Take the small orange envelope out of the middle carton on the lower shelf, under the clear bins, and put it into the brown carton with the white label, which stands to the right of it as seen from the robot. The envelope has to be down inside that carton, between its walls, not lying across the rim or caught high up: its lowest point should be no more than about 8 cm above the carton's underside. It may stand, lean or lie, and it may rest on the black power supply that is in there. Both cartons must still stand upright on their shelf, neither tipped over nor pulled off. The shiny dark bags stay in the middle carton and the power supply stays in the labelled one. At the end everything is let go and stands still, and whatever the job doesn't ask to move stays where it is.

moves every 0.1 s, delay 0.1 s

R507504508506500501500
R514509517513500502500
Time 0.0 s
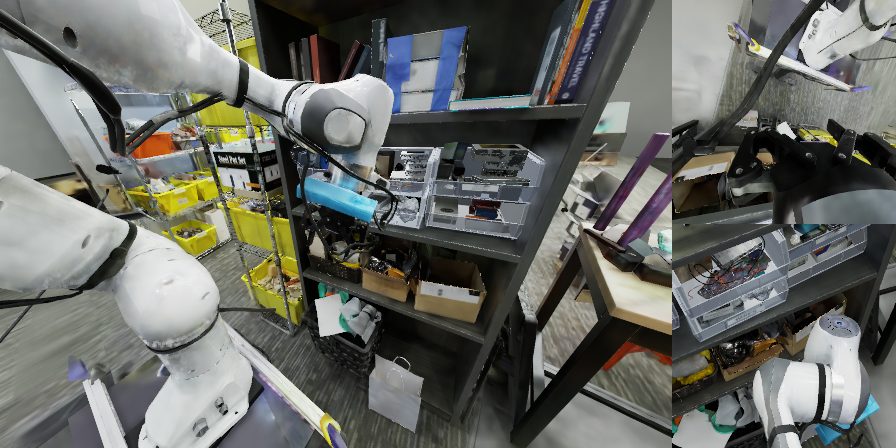C528 R489576353469595497411471535088e414480293

R521513524518500501500
R525516527521501501500
R526517529521501500500
R526517530520502499500
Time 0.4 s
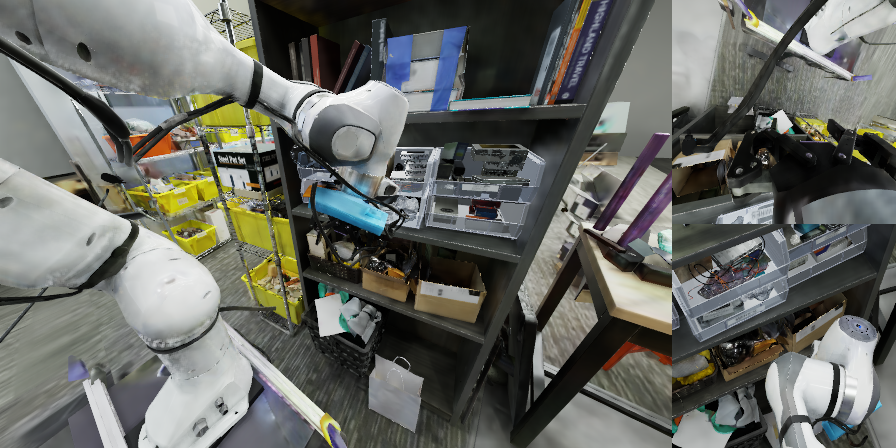C528 R495579360468594514411466531088e417479293

R526517530518503498500
R526517530517504497500
R527518530516504496500
R527519529515504495500
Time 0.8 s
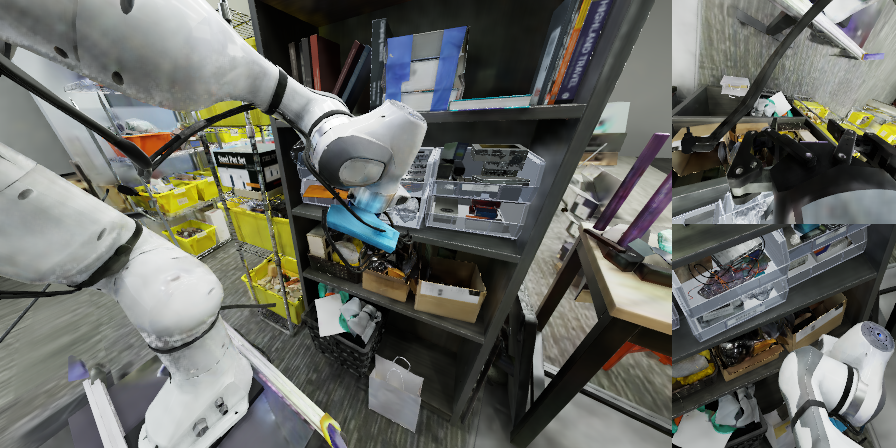C528 R502584368472591531412463528088e422479295

R527520528513504495500
R527521528511505495500
R528522528510505494500
R528523527509505494500
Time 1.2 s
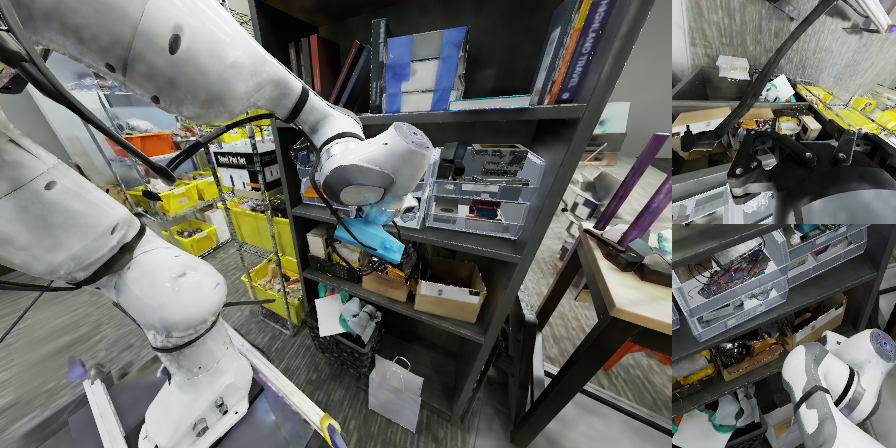C528 R509589376478587544411463528088e428478300

R529525527508505493500
R529526526507505493500
R530527525506505493500
R531528525505505493500
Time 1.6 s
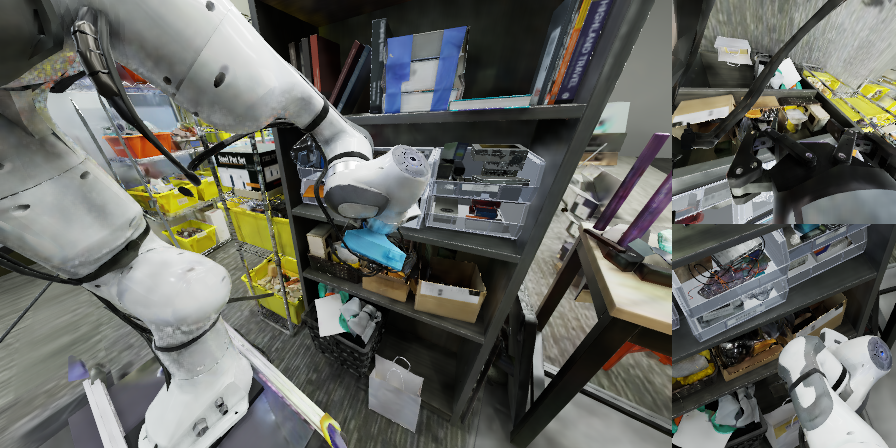C528 R516596385486584553411466530088e435477308

R533528525504506492500
R536528525503506491500
R537530525502506490500
R538531525502506489500
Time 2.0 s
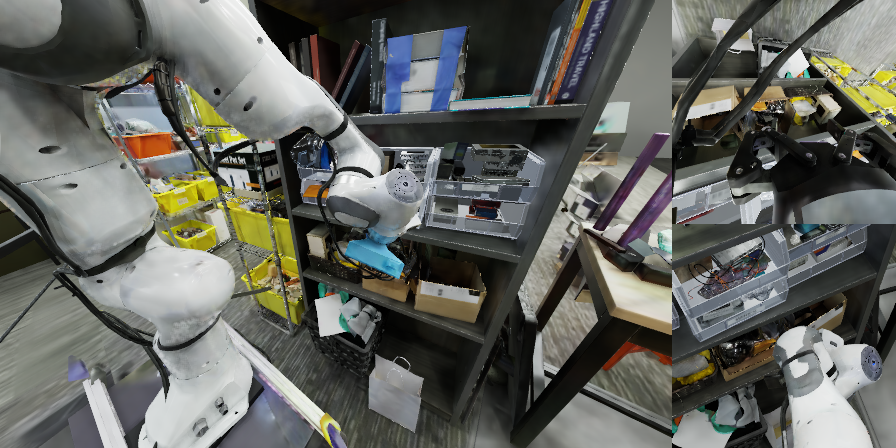C528 R523604394496580560412469535088e440478324

R539533524501507488500
R539534524500507488500
R538535526499508488500
R537536527498508487500
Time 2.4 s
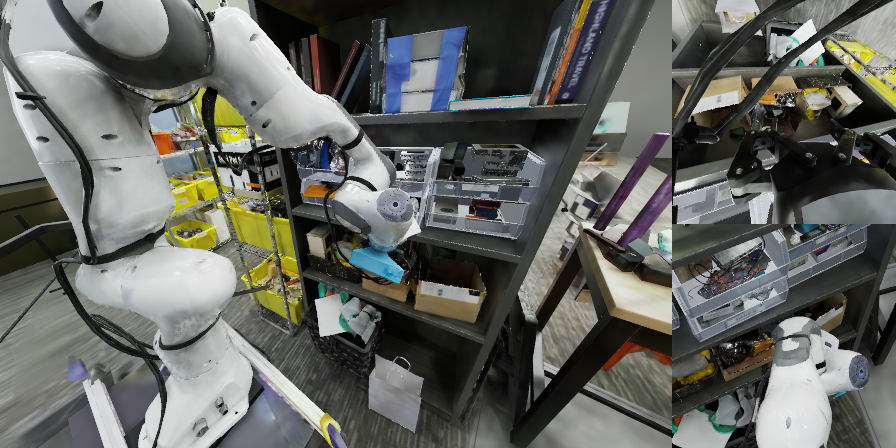C528 R530611400507578563412475541088e443481339

R537538527498509487500
R537538527497509486500
R536537524497509487500
R534533521496508488500
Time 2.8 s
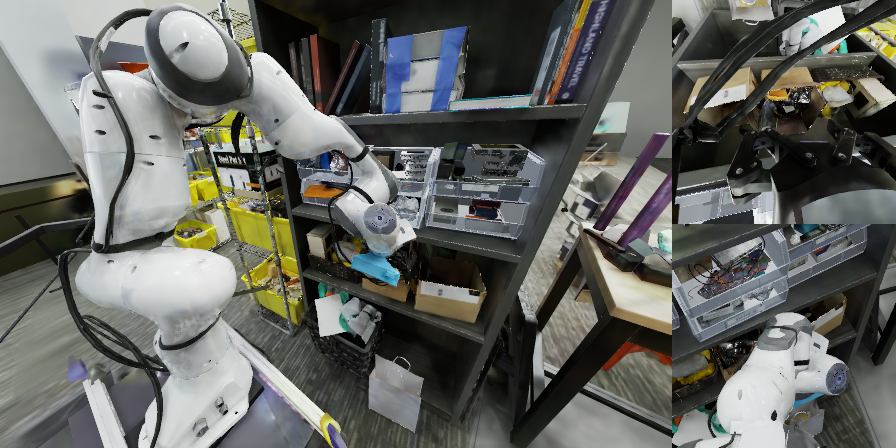C528 R538621408522576561415484549088e446488355

R530528518496507489500
R524519513497505492500
R521515511497504493500
R519511510497504493500
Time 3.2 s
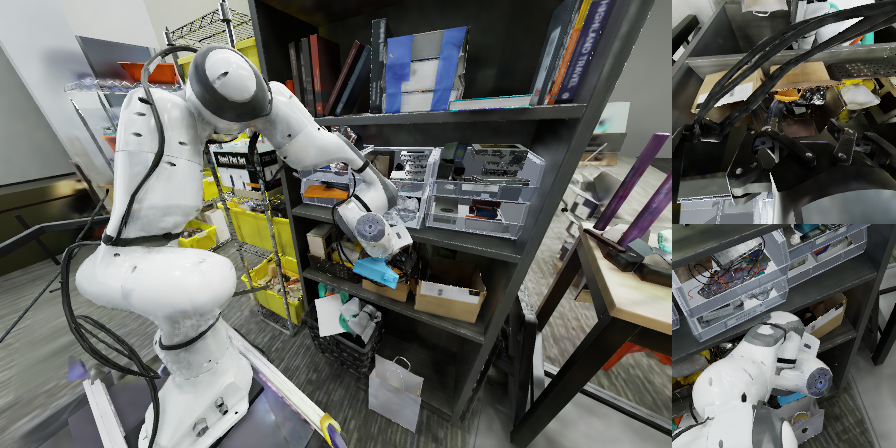C528 R543628412530575558417491555088e447495365

R517510509497503494500
R515509509497503494500
R513509509497503495500
R513508508498503495500
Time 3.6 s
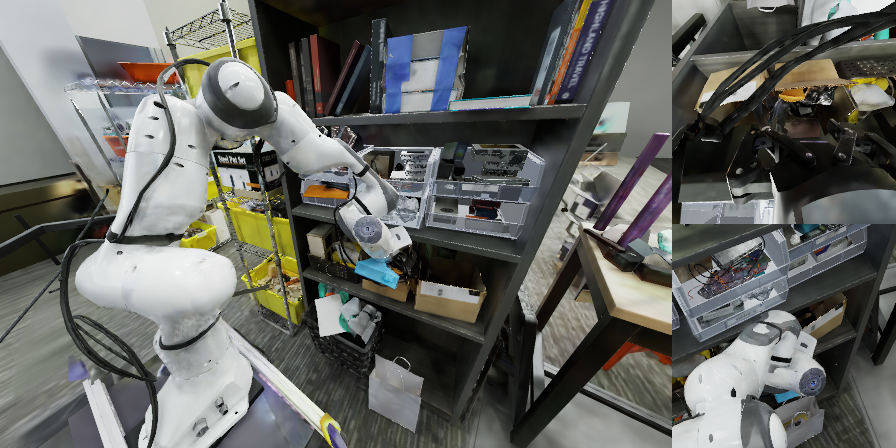C528 R546631414535575556419495558088e448498370

R512508508498502495500
R512508507498502495500
R510506506497502496500
R508504505498501497500
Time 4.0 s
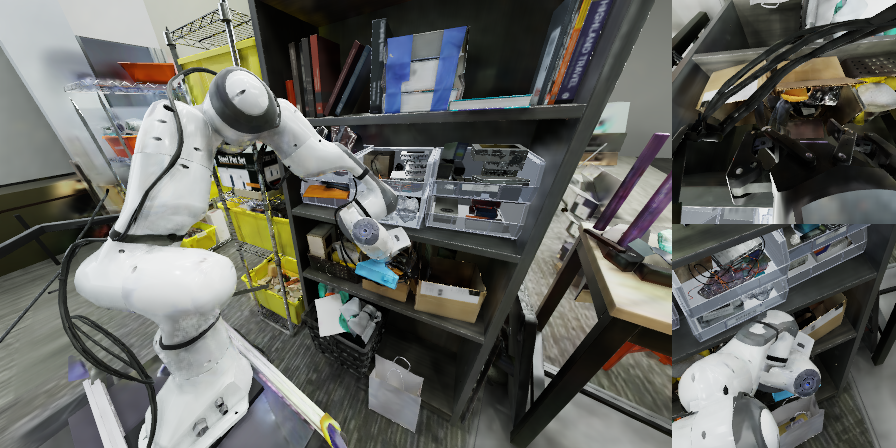C528 R547633415538574555419497559088e448501372

R507501504498501497500
R506500503498501498500
R506499502
R505499502
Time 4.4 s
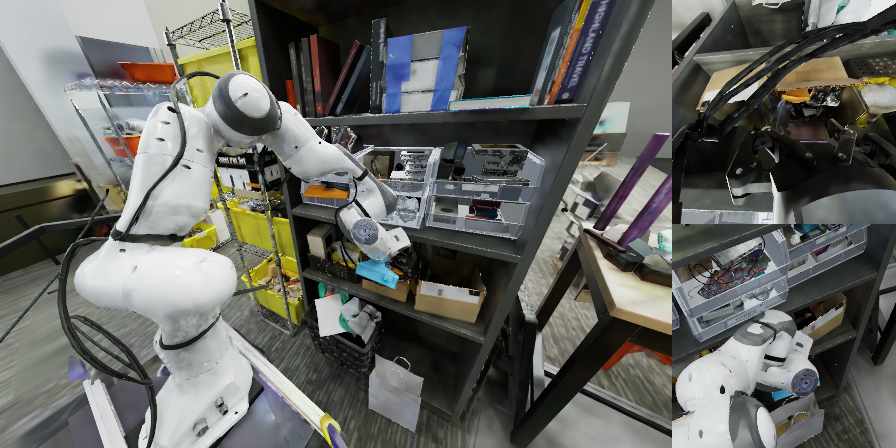C528 R548633415539575554420498559088e448502373

R504500503
R503501502
R502501501
hold
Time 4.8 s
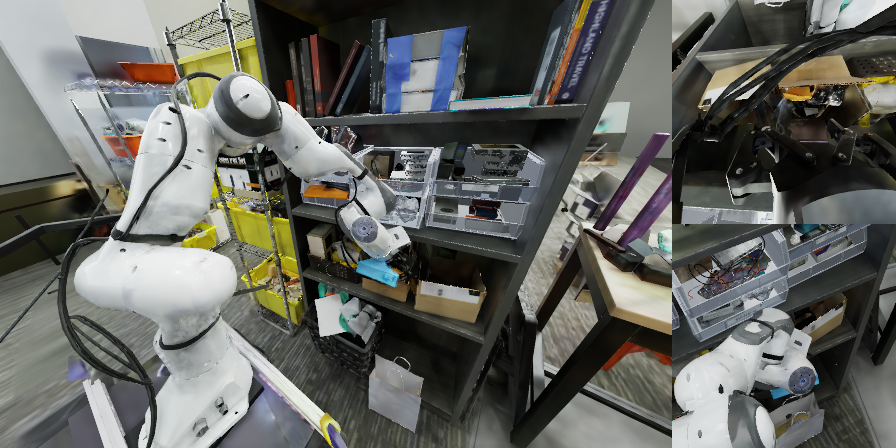C528 R549633416540575553420500560088e448502373

hold
hold
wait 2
R503509504501500499500
R505518508502499499500
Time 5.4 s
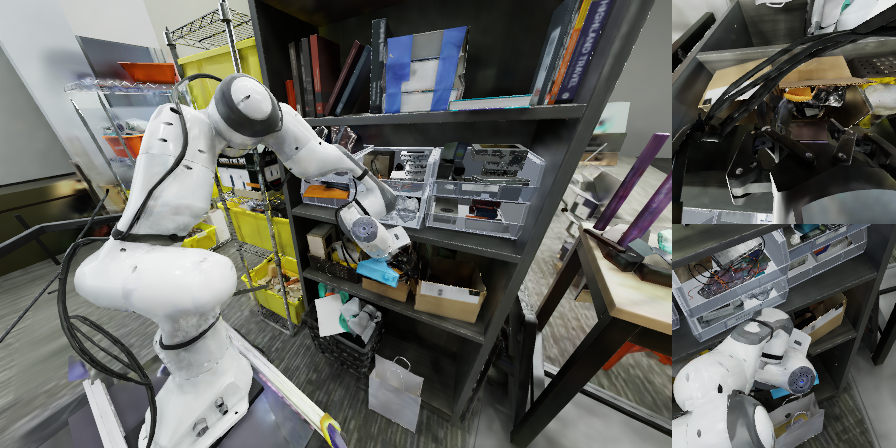C528 R549634416540575553420500560088e448504375

R508532514503499498500
R510542518503498499500
R510539516502498499500
R512540517502498499500
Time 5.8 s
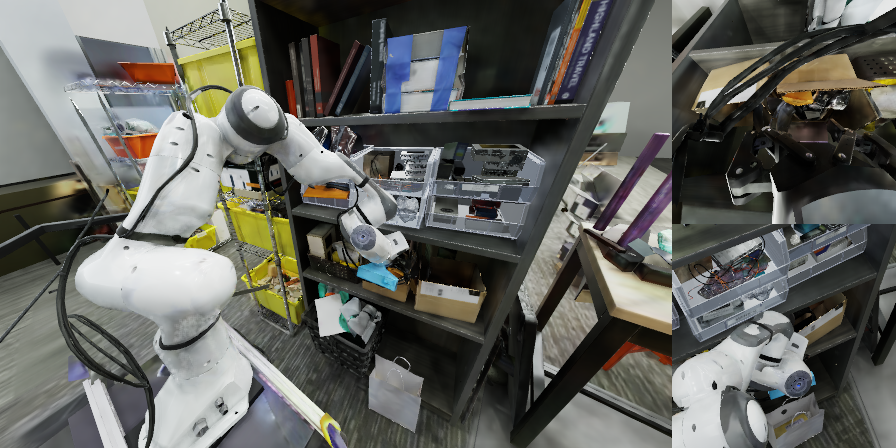C528 R550644420541573555420500560088e450511380

R513536517503498499500
R512529516503498499500
R512526514502499499500
R512522513
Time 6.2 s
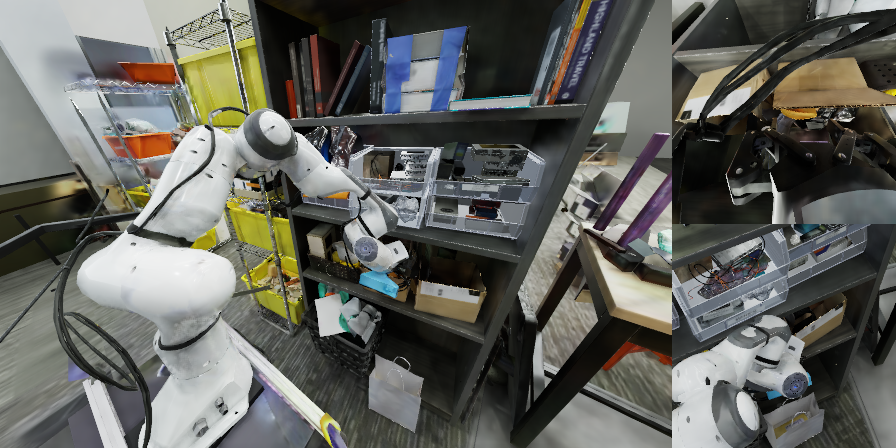C528 R553653424541572555420501559088e452519385

R510518513
R509515511
R509512510
R508510508
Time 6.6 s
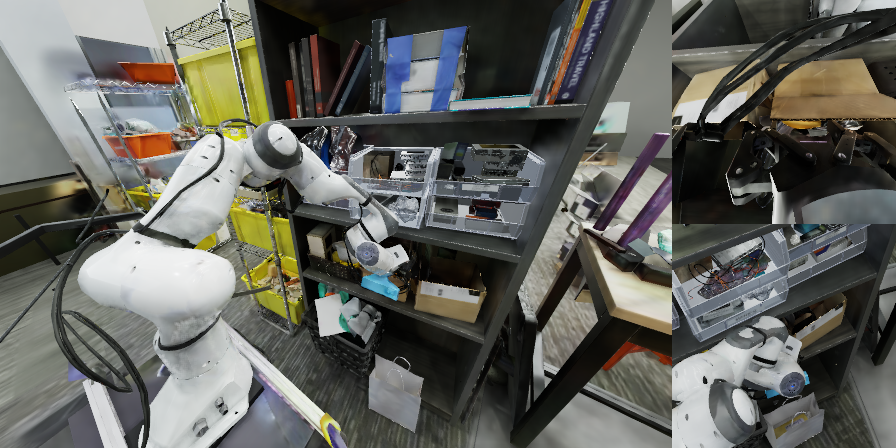C528 R554657426542572555419501559088e453524387

R507508507
R507508507
R506508507
R505506507
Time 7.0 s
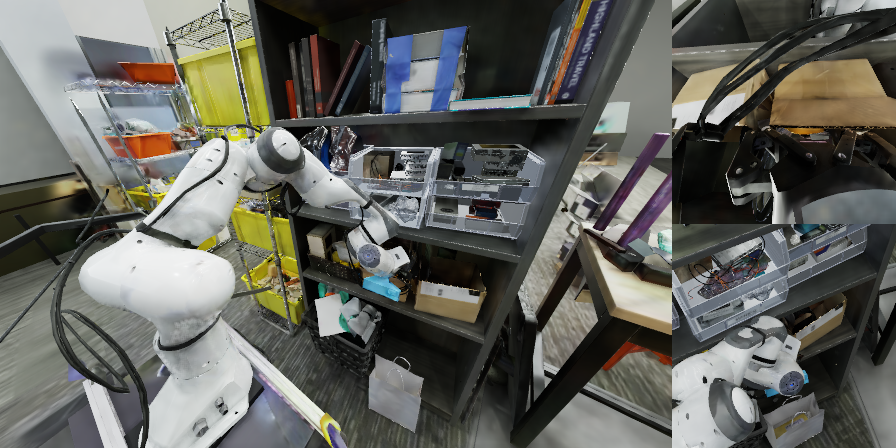C528 R556659427542572555419502559088e454527388

R504504505
R504502504
R504501503503500501460
R503500503503500501460
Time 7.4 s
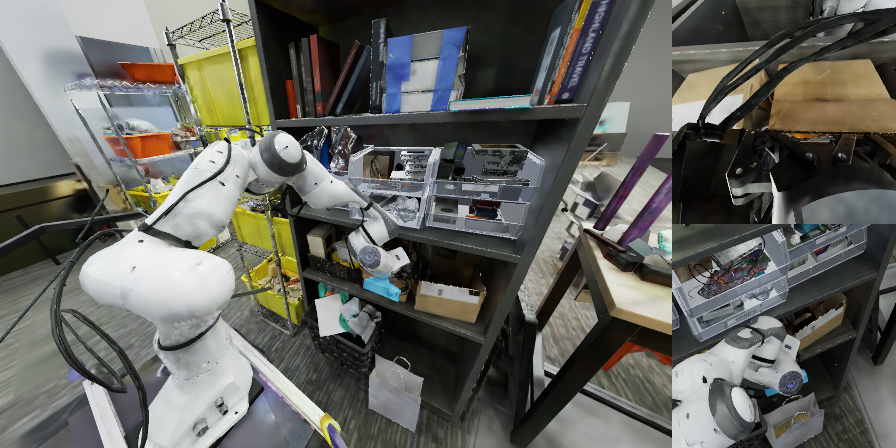C528 R556661428542572555419502559085e455529388

R503500503503500501460
R502500503502500501460
R501500503502499501460
R501500503502499501460
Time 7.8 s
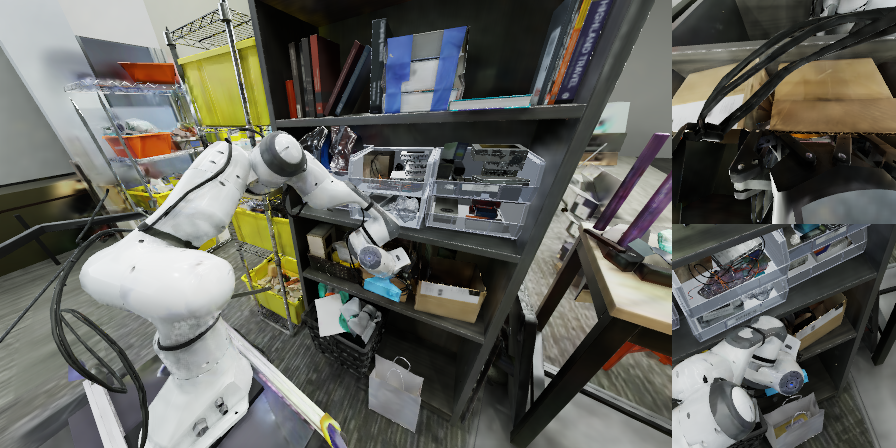C528 R557661428542571556419501559078e455529388

hold
hold
hold
R499500502
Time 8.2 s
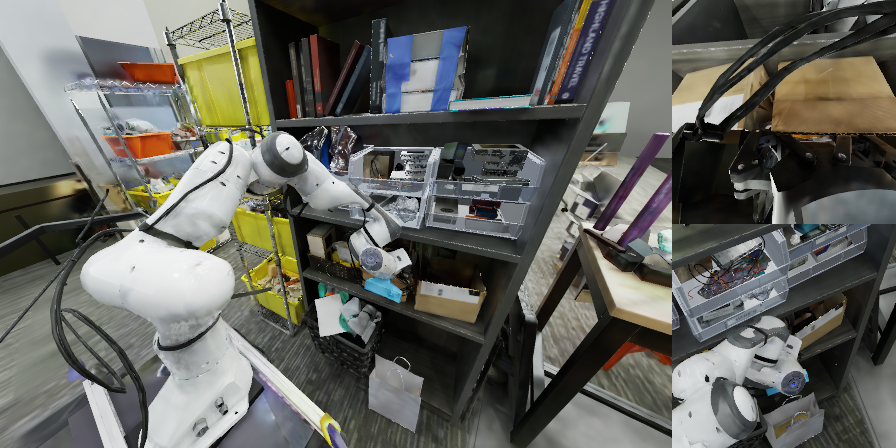C528 R557661428542571557419500559078e456529388

R499500502
hold
hold
hold
